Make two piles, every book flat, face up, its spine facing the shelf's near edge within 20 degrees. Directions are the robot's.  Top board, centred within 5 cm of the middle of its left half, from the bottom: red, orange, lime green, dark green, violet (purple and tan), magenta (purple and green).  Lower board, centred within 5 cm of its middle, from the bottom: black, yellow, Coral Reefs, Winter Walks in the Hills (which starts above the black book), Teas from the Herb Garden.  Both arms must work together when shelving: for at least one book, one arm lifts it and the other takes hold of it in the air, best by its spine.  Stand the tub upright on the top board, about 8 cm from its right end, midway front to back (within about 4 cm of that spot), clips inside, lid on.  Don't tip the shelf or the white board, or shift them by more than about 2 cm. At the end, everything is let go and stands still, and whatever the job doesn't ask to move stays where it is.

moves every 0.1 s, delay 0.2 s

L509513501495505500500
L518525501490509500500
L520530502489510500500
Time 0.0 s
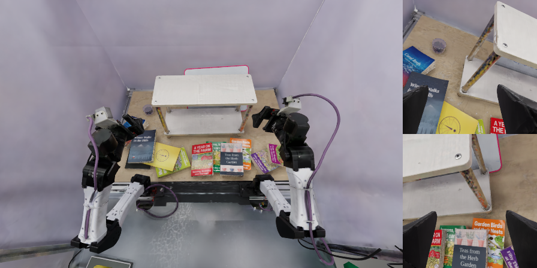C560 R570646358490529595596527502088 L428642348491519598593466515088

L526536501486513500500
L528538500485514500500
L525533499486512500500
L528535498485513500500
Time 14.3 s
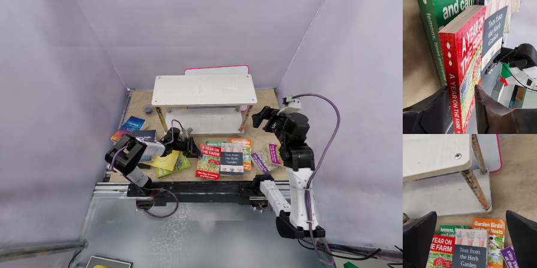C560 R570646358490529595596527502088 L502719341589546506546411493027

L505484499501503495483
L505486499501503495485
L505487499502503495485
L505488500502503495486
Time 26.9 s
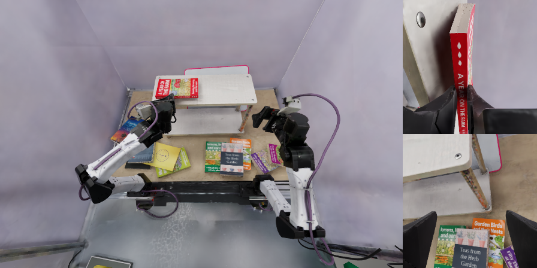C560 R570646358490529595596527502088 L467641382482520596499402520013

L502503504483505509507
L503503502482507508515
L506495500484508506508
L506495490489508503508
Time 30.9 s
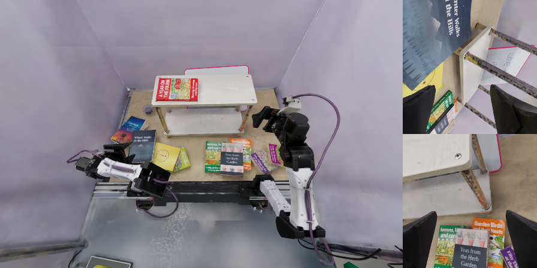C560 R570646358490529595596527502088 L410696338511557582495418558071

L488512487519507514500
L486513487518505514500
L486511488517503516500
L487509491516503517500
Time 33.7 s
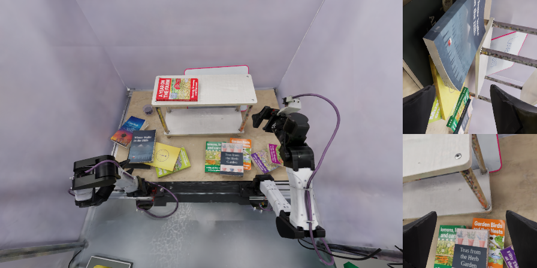C560 R570646358490529595596527502088 L405711325513536592504407536071

hold
hold
hold
hold
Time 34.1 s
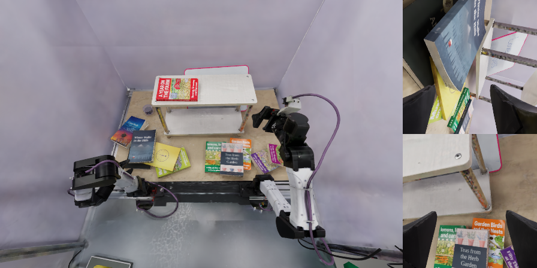C560 R570646358490529595596527502088 L404711325513536592504407536071

L502509503
L502518507
L502526511
L504530515500500497500
L505523513501500497500
L502514509
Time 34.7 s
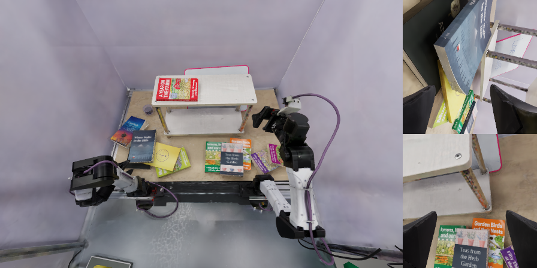C560 R570646358490529595596527502088 L404715325512538592506407537071

L501506514502499498500
L503502521504499497500
L506500529505500497500
L504499531506498498500
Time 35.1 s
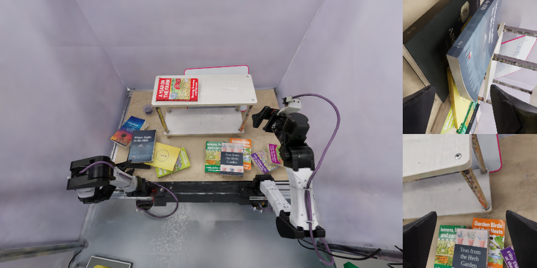C560 R570646358490529595596527502088 L403720328513538592506408538071

L500498531506497498500
L498498531507496498500
L497498523506496497500
L497498515505497497500
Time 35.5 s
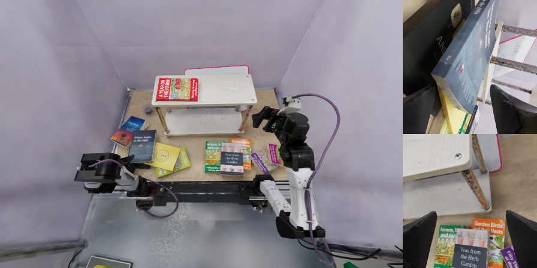C560 R570646358490529595596527502088 L405720337515536592507407535071

L496489507507497496500
L500482504510498496500
L502476502512499496492
L502471501513500496492
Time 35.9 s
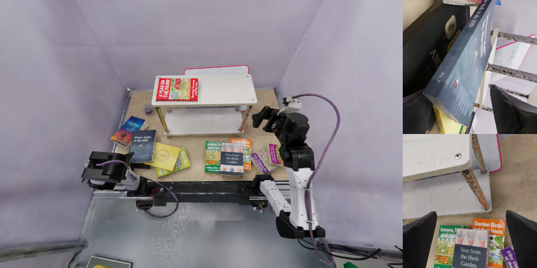C560 R570646358490529595596527502088 L404719340513533594505406533071

L501475501511499496478
L502480502509500497483
L503486502507499498472
L502487503506499498482
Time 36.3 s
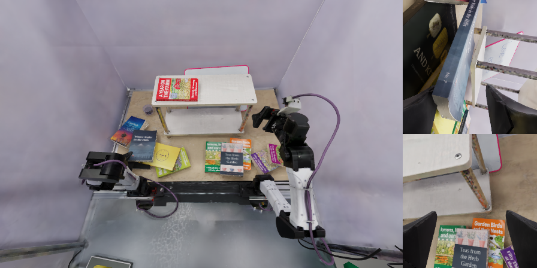C560 R570646358490529595596527502088 L404715339514527595503404527054

L501488503505499497472
L500488503505499498483
L499488503505499498472
L499488503505498498480
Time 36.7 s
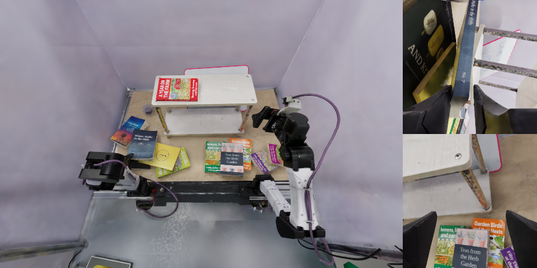C560 R570646358490529595596527502088 L405713339514526595503403526020

L500488503505498497483
L500489503505498497484
L501490503505498496484
L501490503505498496490
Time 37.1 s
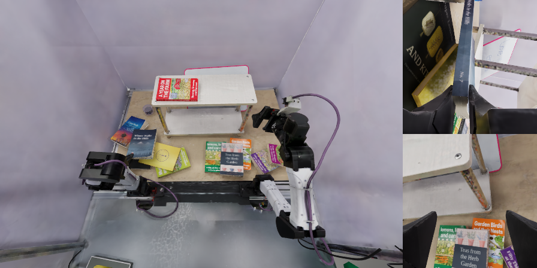C560 R570646358490529595596527502088 L404713339514526596505403525016

L501491502504499496490
L500492502504499497490
L500494502503499498490
L499495501
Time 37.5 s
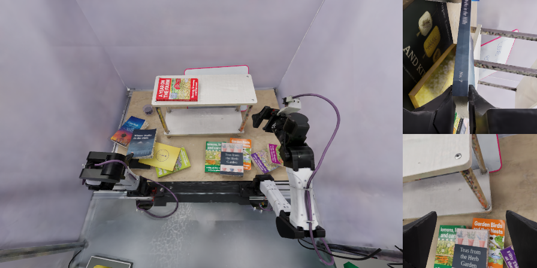C560 R570646358490529595596527502088 L405712339514524596503403524016

L499496501
L499496501
L499497501
L499497501
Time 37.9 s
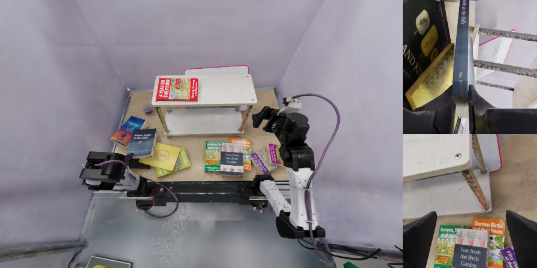C560 R570646358490529595596527502088 L405711339514523596502403523015

L499498501
hold
hold
hold
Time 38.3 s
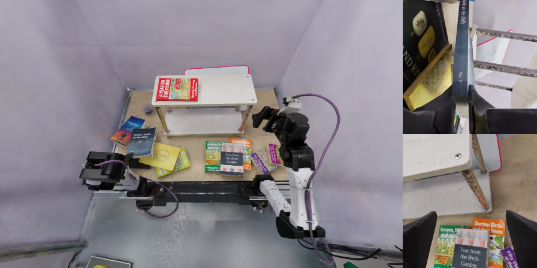C560 R570646358490529595596527502088 L405711340513522597502402522015

hold
L500485500
L500471500
L500471500
L503466501496501499490
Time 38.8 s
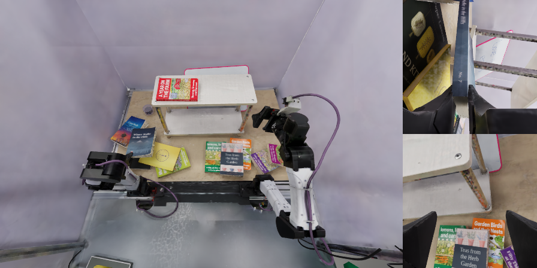C560 R570646358490529595596527502088 L404709340513522597503402522015

L506464501493502498490
L505461501490503499490
L507460501485504503490
L512464500479505503490
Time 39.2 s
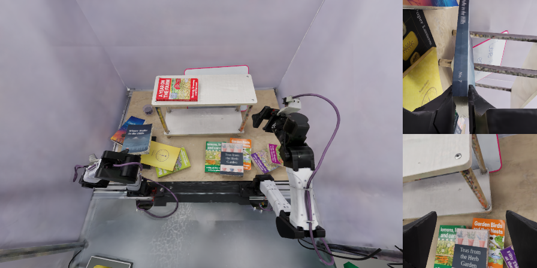C560 R570646358490529595596527502088 L402697340511523597510403522015

L512480498480503500490
L513485497478502502490
L512489495477501502490
L513489495474501506490
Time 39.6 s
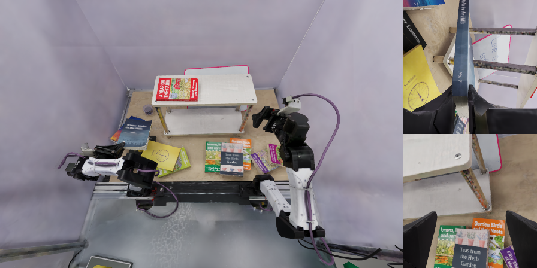C560 R570646358490529595596527502088 L404682342512533594520407530015

L513485495474501510490
L515489494473501511490
L516492494472500511490
L520495494472501510490
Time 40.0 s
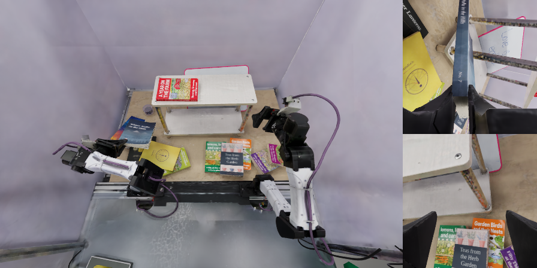C560 R570646358490529595596527502088 L412673342515550585529416545015

L522496494473501511490
L510501494479497510490
L509504495482496509490
L509505496485496510490
